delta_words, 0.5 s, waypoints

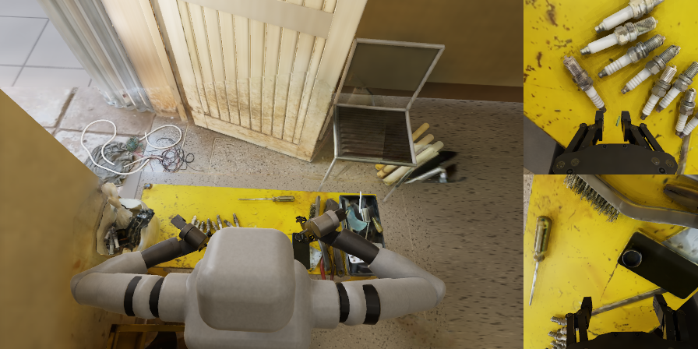R 189 1140 318, -10 98 19, 45 22 -87, 71. L -206 1234 289, 1 99 16, 61 -13 78, 21. Camera 1284, 2 90 44, 100 -2 0

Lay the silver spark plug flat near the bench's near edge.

R right 0 tipaway 0 open 1 L left 20 up 4 away 28 tipaway 4 cw 33 tipleft 7 open 1
